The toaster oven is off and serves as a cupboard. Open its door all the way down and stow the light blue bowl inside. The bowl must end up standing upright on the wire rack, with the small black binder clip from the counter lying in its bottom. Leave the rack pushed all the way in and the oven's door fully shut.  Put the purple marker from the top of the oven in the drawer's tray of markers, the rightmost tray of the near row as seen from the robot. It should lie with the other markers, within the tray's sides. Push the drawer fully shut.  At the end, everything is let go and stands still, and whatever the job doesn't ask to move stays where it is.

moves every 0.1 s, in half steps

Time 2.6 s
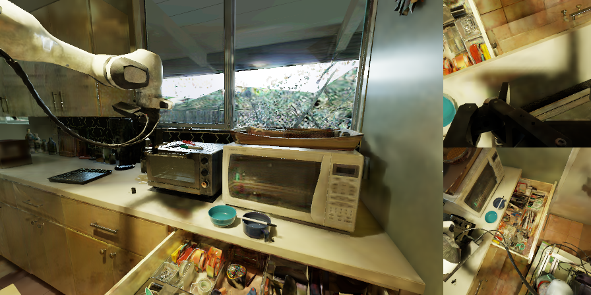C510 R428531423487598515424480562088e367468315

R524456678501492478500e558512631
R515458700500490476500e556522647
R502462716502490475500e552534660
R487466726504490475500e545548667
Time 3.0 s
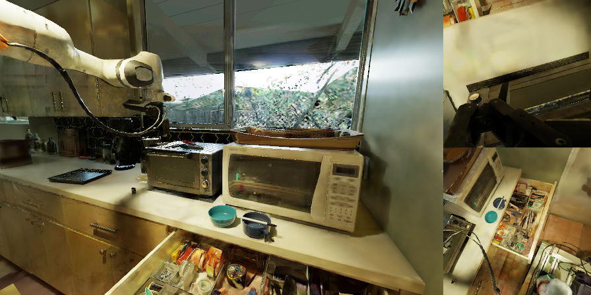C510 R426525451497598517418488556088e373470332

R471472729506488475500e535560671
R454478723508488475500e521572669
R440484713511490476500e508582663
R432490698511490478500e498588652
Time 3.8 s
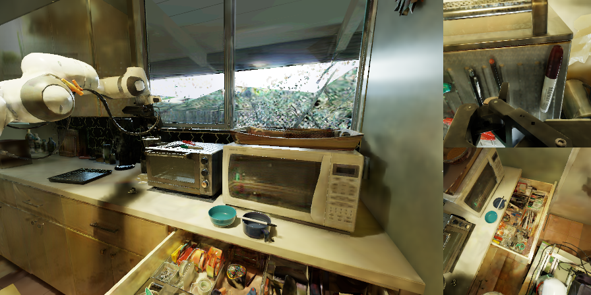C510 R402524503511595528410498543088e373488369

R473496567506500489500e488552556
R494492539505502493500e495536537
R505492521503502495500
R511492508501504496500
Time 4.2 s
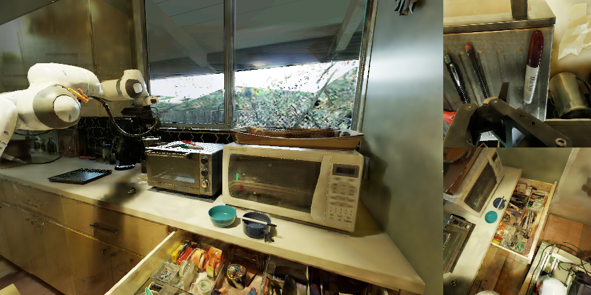C510 R399524509513594531409498542088e372493374

R510492502
R508496501
R506498501
R504500499
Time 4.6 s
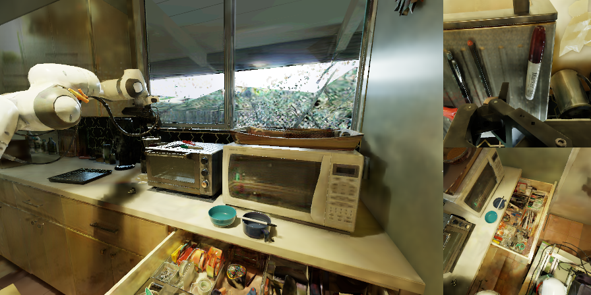C510 R400523510513594532409499542088e372494374

hold
hold
hold
hold
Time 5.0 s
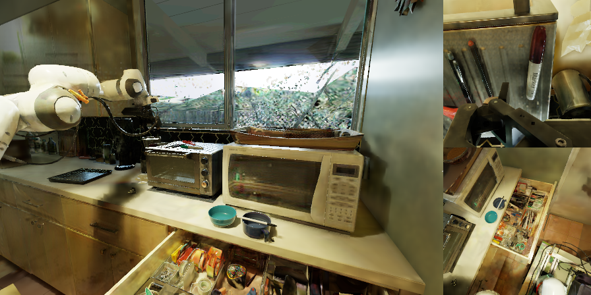C510 R400524510515594531410500543088e372494375

hold
hold
hold
hold
R509516507500504500460
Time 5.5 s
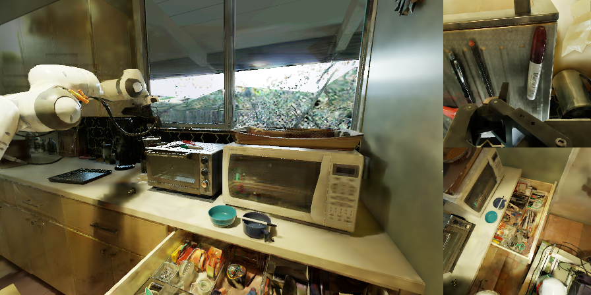C510 R400524510515594531410500543087e372494375

R518532513502510500460
R521548519502510500460
R518554524502506500460
R514554526504502499466
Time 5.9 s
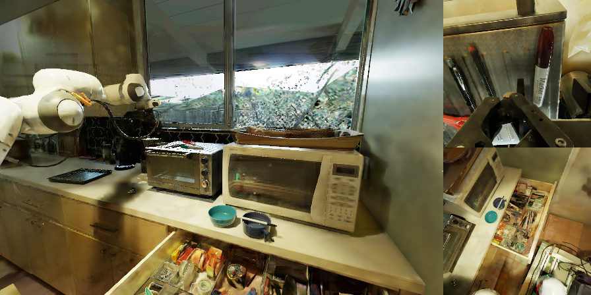C510 R403530512516594529412500547052e372496377

R511548523504500499476
R509538517504500499485
R508530513504500499494
R507524509
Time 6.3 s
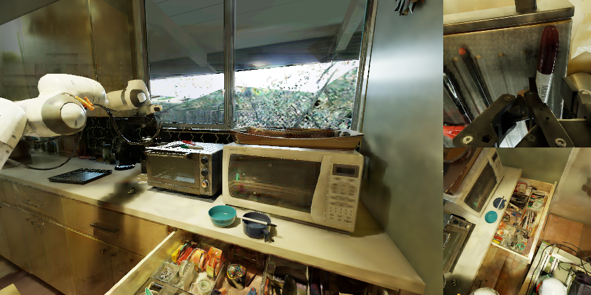C510 R403535514517594529412501547033e372498378

R507522509
R507518507
R507520507
R507520507
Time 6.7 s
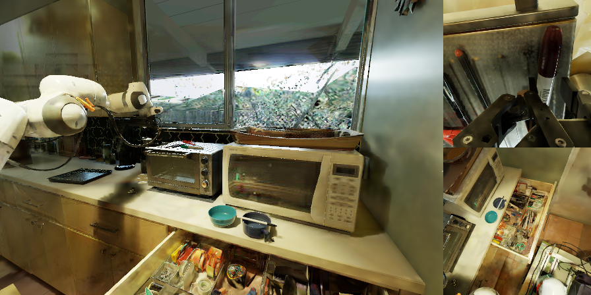C510 R404538515517594529412501547033e373499379

R505518507
R505514505
R505512505
R505508503
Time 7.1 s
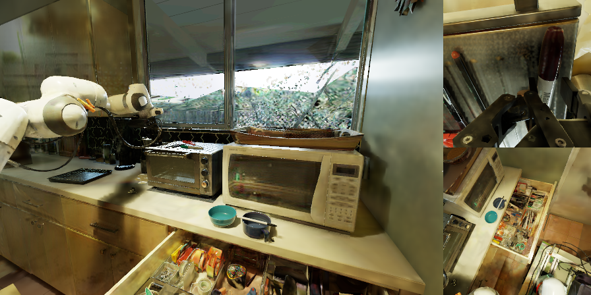C510 R404539515517594529412501547033e373499379

R505508503
R505506503
R505506503
R504506501502500502467
R504504501504500501467
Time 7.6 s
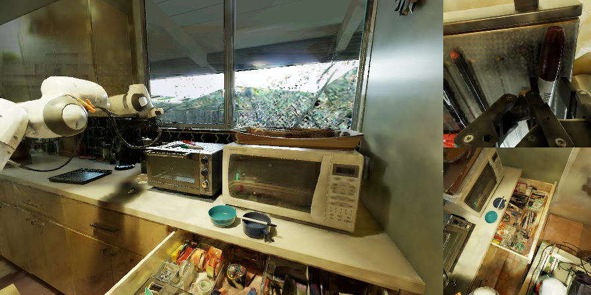C510 R404540516517594530412501547025e373499379

R504504501502500502470
R502502498502500502479
R499502494500500502482
R497502492498498502482
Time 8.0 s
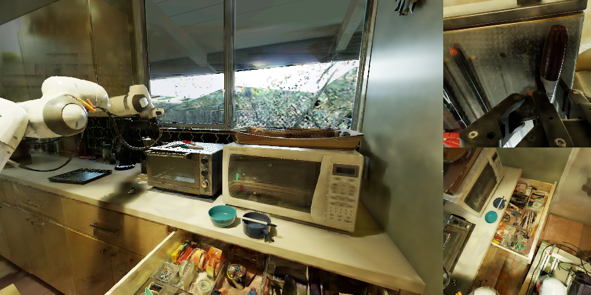C510 R405540517517593531412500548018e373499379

R495502493498498502482
R495502495
R495502495
R495502497
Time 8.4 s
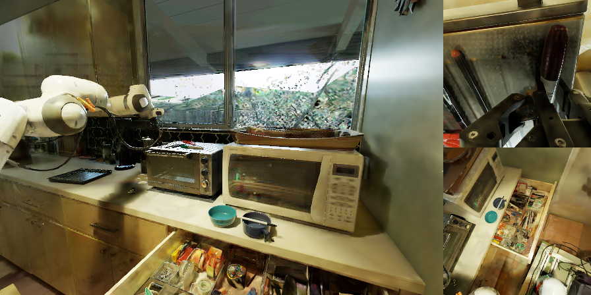C510 R405540516517594531412500547018e373498378

R495502497
R496502499
hold
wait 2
R496468486
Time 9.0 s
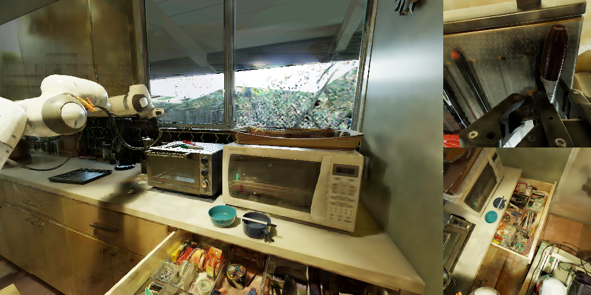C510 R405540516516594531412500547018e373497378

R496434474
R507424450
R520422432500498500490
R527436425
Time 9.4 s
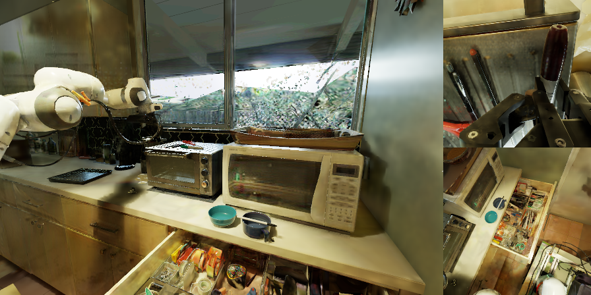C510 R405532510516594530411500547018e373493373

R536458414498498500490
R539472407496496501490
R539480407
R541482407
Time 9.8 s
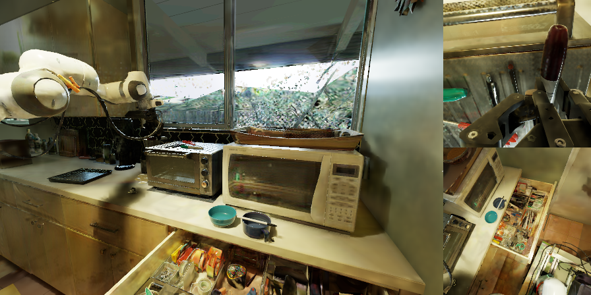C510 R410529497515595527411501545018e373484363

R543482409502496502490
R543480411
R545478410
R545478410504498501490
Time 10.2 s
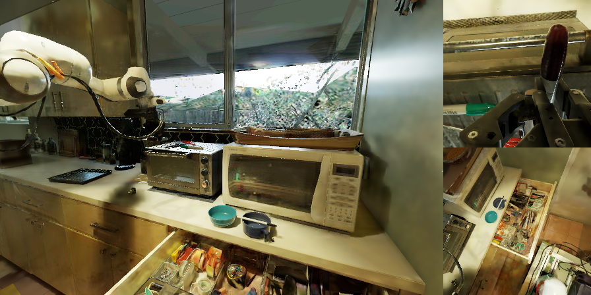C510 R416528483514596525410502544018e373477352

R544478415504496501490
R544476415507496503490
R546474416507496503490
R547474420507498503490
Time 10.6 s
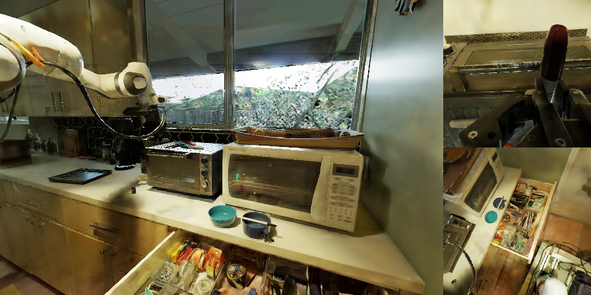C510 R421527469513596523409502541018e373472341

R547472420506498501490
R547472420506498501490
R547472424506498501490
R549472422506498501490
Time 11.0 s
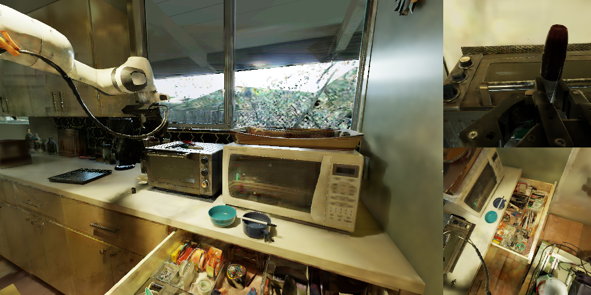C510 R427526456512597522408502540018e372470331

R549472422507498503490
R546472427507498503490
R537472446507500503490
R532472455506500501490
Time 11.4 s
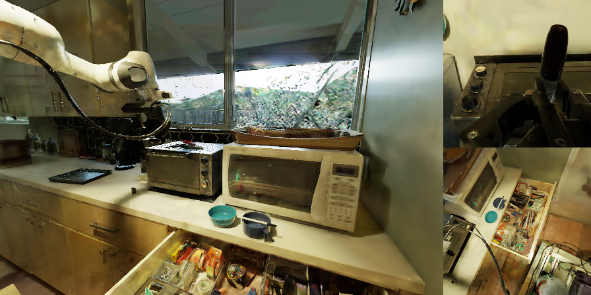C510 R432525445511597522408501539018e371468323

R527474464
R528474468
R530474471504500501490
R531472475
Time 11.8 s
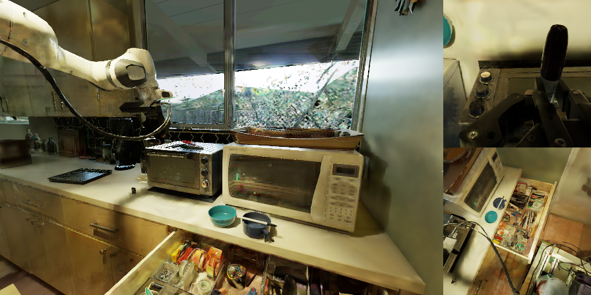C510 R434525440510597522407501538018e370468319

R530472481
R528472486
R526472486
R526472486
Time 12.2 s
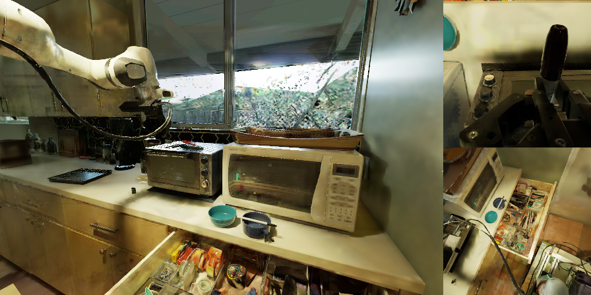C510 R435525437510597522407501537018e370468317

R527472488
R525472492
R522472497
R520472501
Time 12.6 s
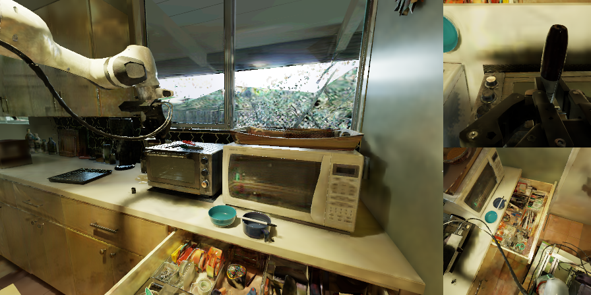C510 R435525435509597522407501537018e370468316

R521472503
R521472505
R523474505
R521474505
R515478508
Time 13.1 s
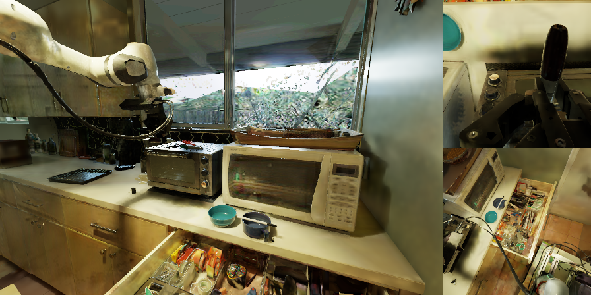C510 R438522434510597523408500538018e370468315

R507486509
R501494508
R499502506
R499504506
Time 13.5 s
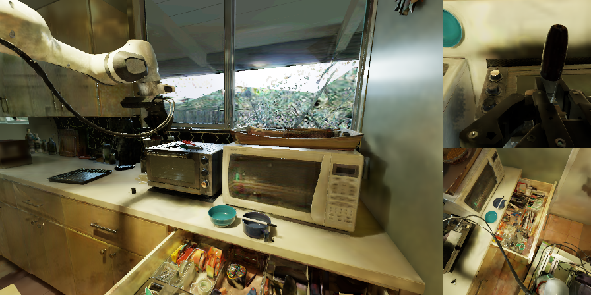C510 R438521435510596525408500538018e370468315

R501504506
R501504506
R501502504
hold
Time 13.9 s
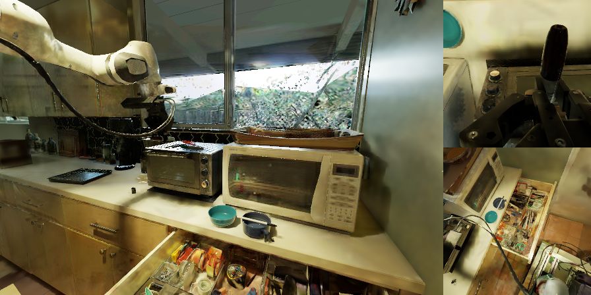C510 R438521435510597524408500538018e370468316

hold
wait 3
R506504497e500500502
R526512496498498500490e504500512
R557526492e510502527
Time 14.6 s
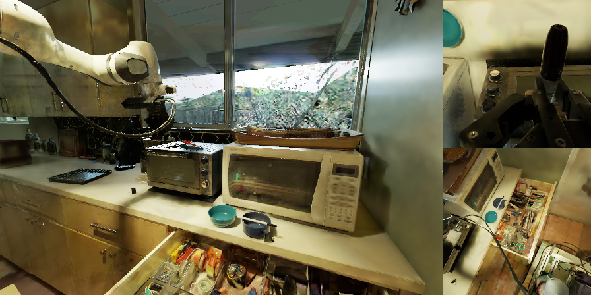C510 R439522435510597524407500538018e371468317

R597542486496498503490e519504546
R638558478e531508562
R675576466496498501490e546512576
R705590452496498501490e563520586
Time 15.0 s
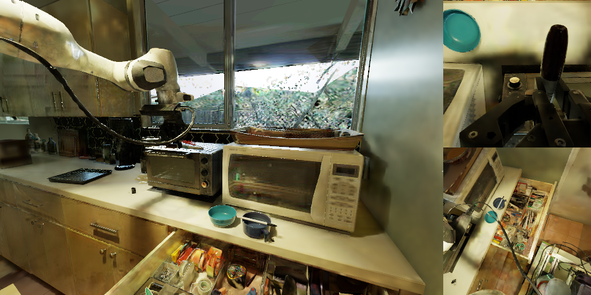C510 R458530429507597521407499536018e375469324

R727606432e580528587
R745620407500498500490e597538585
R678588431e577532559
R683596410e590540549
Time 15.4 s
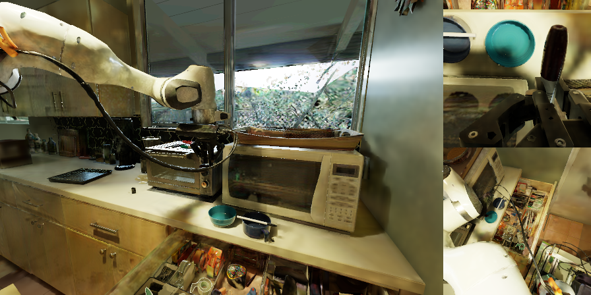C510 R489547414505598520407497536018e387473334

R691606383e605548537
R716628337e625562526
R667602370e599552516
R665614344e610560504
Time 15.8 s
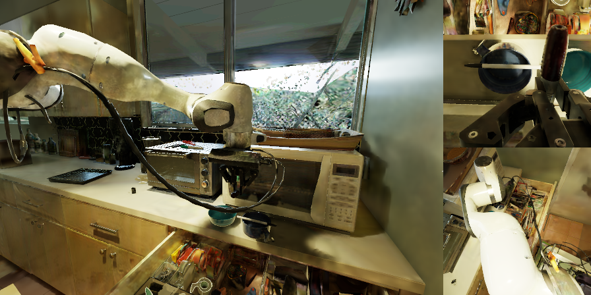C510 R516564391504598520407497536018e401480337

R660624325506502497490e613570487
R662640284505502495490e623580470
R623608332505502495490e595564472
R611612320505502493490e591568460
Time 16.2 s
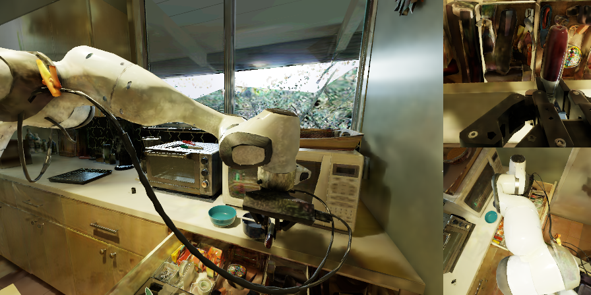C510 R535583360504598521407496536018e416490334

R596612318505502493490e584570451
R588618299505502491490e582574441
R574620291505504491490e577576434
R559608309503504492490e565570434
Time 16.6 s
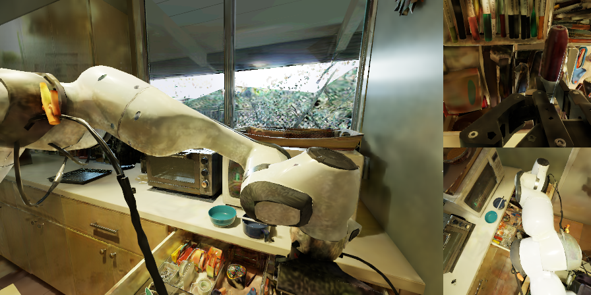C510 R546600330506597523407497537018e427499326

R545584350503504492490e549558446
R533554406501502492490e531540463
R526526456501502494490e517522479
R520508487
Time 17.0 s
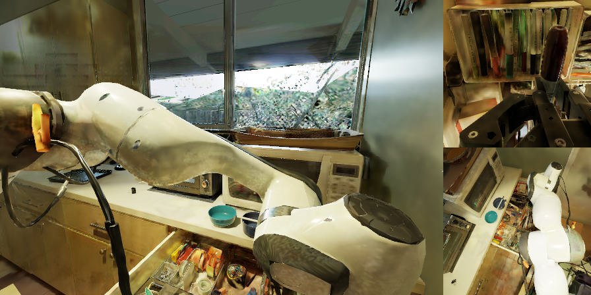C510 R549609314507597524407498537018e433505321

R516500500
R512500498
R507502495
R505504493
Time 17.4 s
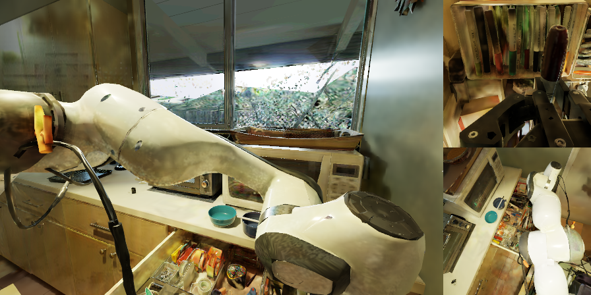C510 R550608315508597524407499537018e433506321

R503504495
R501504496
hold
hold
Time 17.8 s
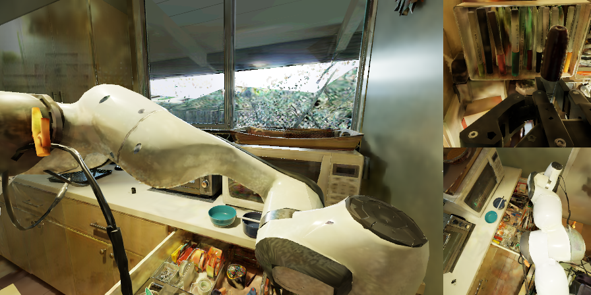C510 R551609314509597524407500537018e433506320

hold
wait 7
R501528504
R503558510
R506576511
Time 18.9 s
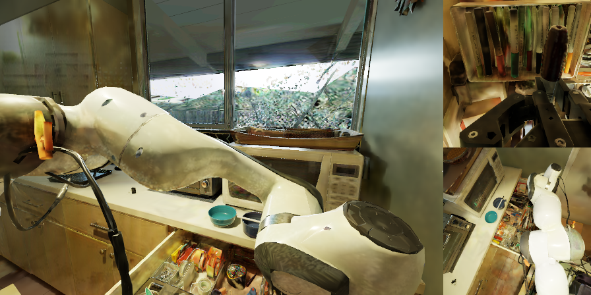C510 R551613315509597524408499538018e434508320

R510592513
R514598512
R516590510
R520582509
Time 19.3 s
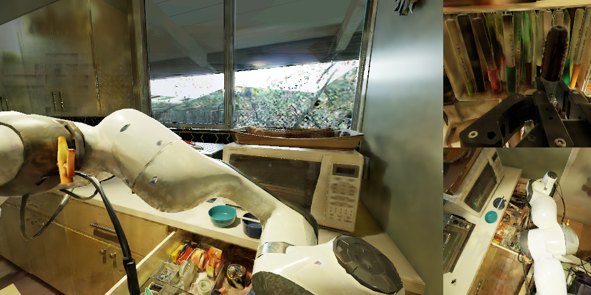C510 R550627317509597524408498540018e437514321

R523568507
R525556504499494496490
R523544503499494496490
R522536501501494496490
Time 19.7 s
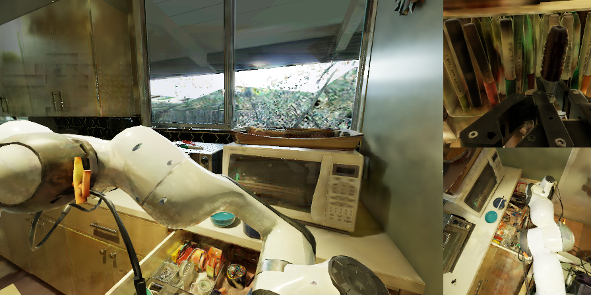C510 R551636318509597523409499540018e439519321

R520530501502494498490
R518526499502494498490
R518518499501494496490
R516518500501494496490
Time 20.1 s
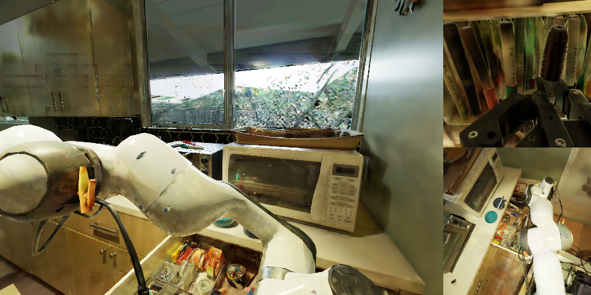C510 R551639318509597523409499541018e440522321

R516518500501492496490
R514520500502492498490
R514520498502492498490
R516518498502494498490
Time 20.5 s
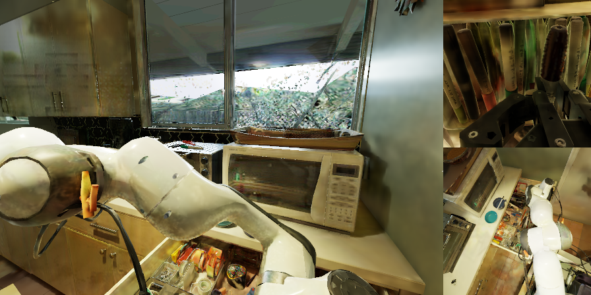C510 R551641318509597523409499541018e441523321

R516512498502494498490
R514508500502494498490
R514506500502492498490
R512506500502492498490
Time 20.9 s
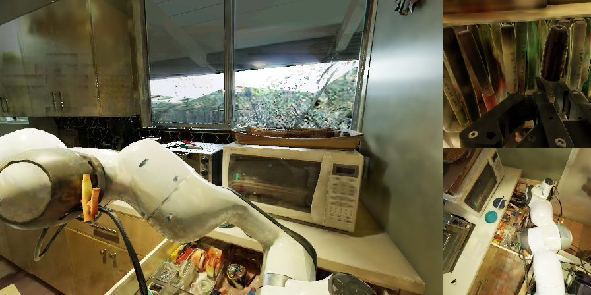C510 R552642318509597523409499540018e441524321

R512504500502492498514
R510504501502494498508
R506504499500496500508
hold
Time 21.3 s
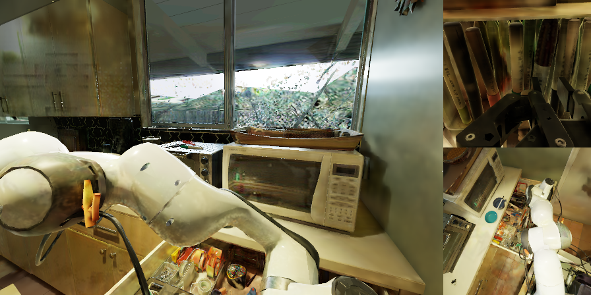C510 R553643318510597524408500538026e442525321

hold
R496498503
R496498501
R496498499
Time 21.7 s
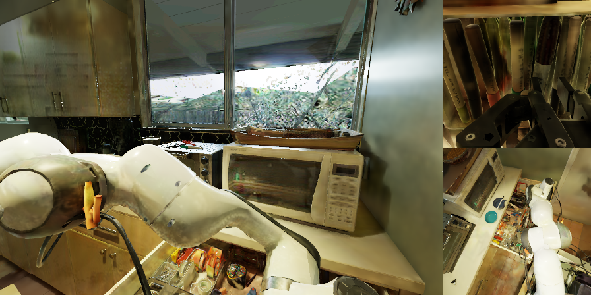C510 R553643319509597524407500538026e442526321

R496498499
R495498497
R497498496
R497498496
R497498496
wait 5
R498478502
R498458502
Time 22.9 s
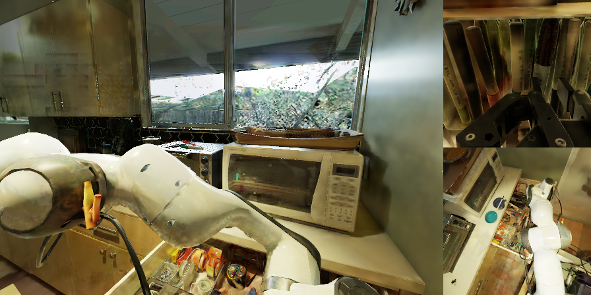C510 R553642318509597524407499538026e442525320

R498440502
R496428501
R461418482504502499474
R426410462506502499474
